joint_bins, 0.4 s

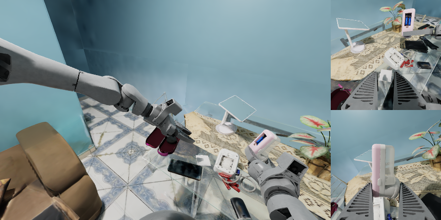R joints -124 -44 -3 -151 47 11 -63, 260 -359 176, 86 -39 -32, -49 -81 -33, 73. L joints -40 43 130 -110 -79 9 -19, 353 -96 189, 13 -75 -65, -99 -12 -6, 44. Base. Camera -119 24 604, 87 -1 -50, -1 -100 1

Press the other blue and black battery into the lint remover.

91 138 175 115 136 91 134 85 128 128 128 128 128 128 128 97 128 128 128
